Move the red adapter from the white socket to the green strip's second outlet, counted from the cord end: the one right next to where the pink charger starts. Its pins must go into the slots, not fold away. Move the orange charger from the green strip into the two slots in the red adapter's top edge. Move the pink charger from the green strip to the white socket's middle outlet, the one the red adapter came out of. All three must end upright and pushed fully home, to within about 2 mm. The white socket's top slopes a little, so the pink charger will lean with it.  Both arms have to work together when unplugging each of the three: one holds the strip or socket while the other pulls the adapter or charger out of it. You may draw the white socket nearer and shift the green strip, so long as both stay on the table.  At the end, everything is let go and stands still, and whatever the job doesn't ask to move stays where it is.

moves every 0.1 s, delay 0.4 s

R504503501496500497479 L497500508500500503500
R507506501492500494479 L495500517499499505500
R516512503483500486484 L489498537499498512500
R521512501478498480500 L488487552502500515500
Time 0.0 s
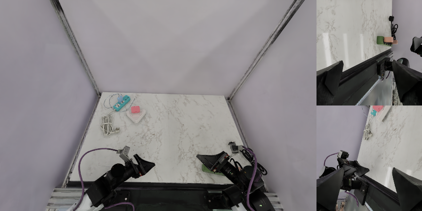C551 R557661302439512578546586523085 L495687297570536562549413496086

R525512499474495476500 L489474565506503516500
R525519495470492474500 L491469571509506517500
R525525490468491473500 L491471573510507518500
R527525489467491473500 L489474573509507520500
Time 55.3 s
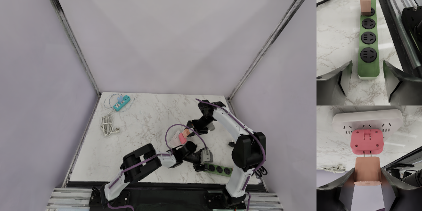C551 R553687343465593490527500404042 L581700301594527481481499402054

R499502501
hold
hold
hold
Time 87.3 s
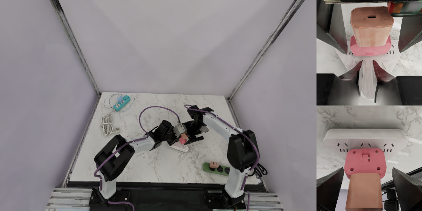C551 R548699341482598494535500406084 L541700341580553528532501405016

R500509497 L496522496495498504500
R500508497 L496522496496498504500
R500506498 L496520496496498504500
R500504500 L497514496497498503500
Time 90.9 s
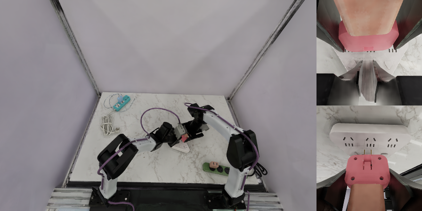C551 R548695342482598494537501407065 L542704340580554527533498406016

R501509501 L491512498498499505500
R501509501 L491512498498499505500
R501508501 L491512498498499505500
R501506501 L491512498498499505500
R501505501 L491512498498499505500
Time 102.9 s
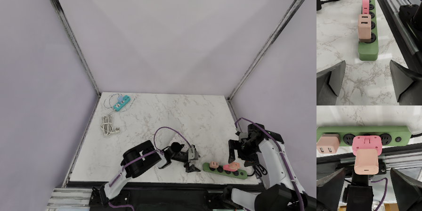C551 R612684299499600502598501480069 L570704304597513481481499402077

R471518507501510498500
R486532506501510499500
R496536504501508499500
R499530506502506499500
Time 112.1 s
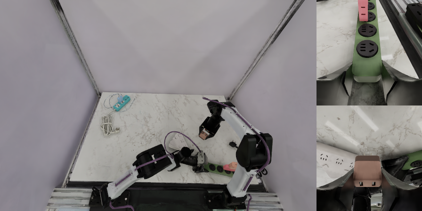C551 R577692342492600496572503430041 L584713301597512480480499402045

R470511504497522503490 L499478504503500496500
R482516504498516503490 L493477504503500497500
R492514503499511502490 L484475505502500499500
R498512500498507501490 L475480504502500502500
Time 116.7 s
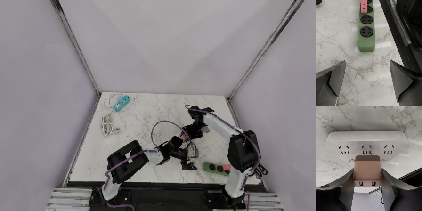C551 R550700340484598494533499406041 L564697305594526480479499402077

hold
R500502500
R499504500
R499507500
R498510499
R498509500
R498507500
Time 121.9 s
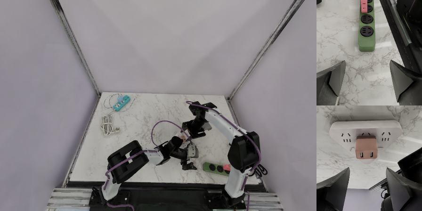C551 R550690341485598492533498405063 L564697305594526480480499402077

R499504500
R499504501
R499504501
R499504501
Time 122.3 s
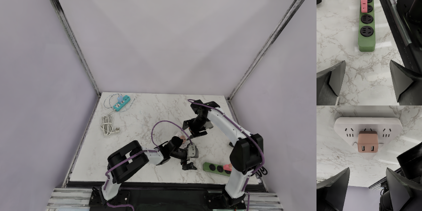C551 R551687341484599495534501406063 L564697305594526480480499402077

R499504501
R499503501
R499503501
R499503501
R499503501
R499503501
R499502501
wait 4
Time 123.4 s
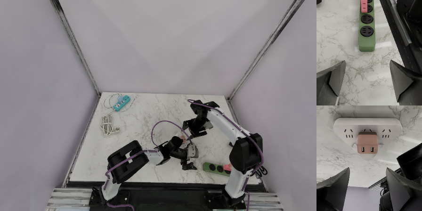C551 R551688341484599494534500406063 L564697305594526480480499402077

hold
hold
hold
hold
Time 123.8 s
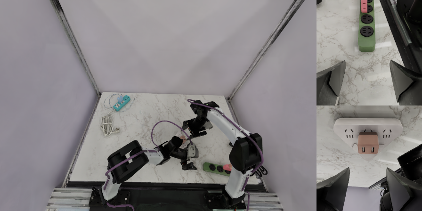C551 R550688341484598494534500406063 L563697305594526480480499402077

done
